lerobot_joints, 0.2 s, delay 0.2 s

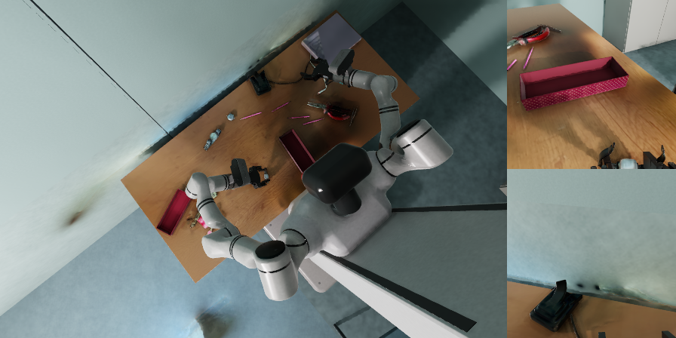R joints -1 119 -59 -96 -127 -63 129, 425 -339 130, 79 19 -58, 25 -97 3, 64. L joints -30 -112 95 46 104 90 -65, 216 59 28, -31 -70 -64, -92 40 0, 41. Camera 118 199 1213, 12 -10 -99, -63 -77 0
{"right_j1.pos": -1.1, "right_j2.pos": 119.2, "right_j3.pos": -59.3, "right_j4.pos": -95.8, "right_j5.pos": -127.4, "right_j6.pos": -63.4, "right_j7.pos": 129.0, "right_grip.pos": 100, "left_j1.pos": -30.0, "left_j2.pos": -112.2, "left_j3.pos": 94.5, "left_j4.pos": 46.5, "left_j5.pos": 104.2, "left_j6.pos": 89.9, "left_j7.pos": -64.5, "left_grip.pos": 64}

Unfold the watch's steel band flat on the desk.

{"right_j1.pos": -1.1, "right_j2.pos": 119.2, "right_j3.pos": -59.3, "right_j4.pos": -95.8, "right_j5.pos": -127.4, "right_j6.pos": -63.4, "right_j7.pos": 129.0, "right_grip.pos": 100, "left_j1.pos": -31.0, "left_j2.pos": -111.1, "left_j3.pos": 95.7, "left_j4.pos": 45.0, "left_j5.pos": 102.2, "left_j6.pos": 89.5, "left_j7.pos": -64.0, "left_grip.pos": 99}
